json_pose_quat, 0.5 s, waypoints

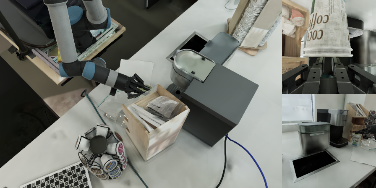R 619 -82 139, 81 47 -34, -50 87 0, 16. Camera 935 -486 1105, -30 35 -89, 75 66 1
{"arm": {"position": [0.619, -0.082, 0.139], "rotation": [0.555, -0.210, 0.791, 0.150], "gripper": 0.016}}

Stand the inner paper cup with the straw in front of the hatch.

{"arm": {"position": [0.619, -0.082, 0.157], "rotation": [0.554, -0.210, 0.791, 0.150]}}
